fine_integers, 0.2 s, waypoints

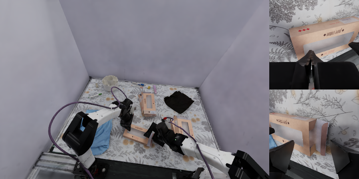R 212 -43 39, 46 39 -80, -19 -83 -52, 84. L 248 105 47, 1 -38 -93, -21 -91 37, 0. Camera -42 64 805, 66 4 -75, 10 -99 3
21223,-4338,3881,-25518,4267,-5628,8394,24836,10487,4740,27424,-2948,649,0

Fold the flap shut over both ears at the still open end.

22532,-3110,4896,-25248,4495,-6196,8404,24740,11234,3859,27847,-3052,773,0
